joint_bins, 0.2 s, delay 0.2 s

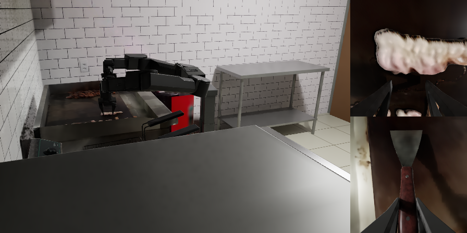R joints -100 27 95 -52 -104 67 66, 665 -108 461, 1 54 -84, 100 3 3, 24. L joints 106 -31 -116 58 97 -60 -72, 660 224 385, 2 -4 -100, -99 -12 -1, 50. Torso joints 100. Base. Camera 515 1983 995, -14 -93 -34, -99 14 0

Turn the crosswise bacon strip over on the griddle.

129 128 128 128 129 128 128 0 128 128 128 128 128 128 128 127 128 128 128 128
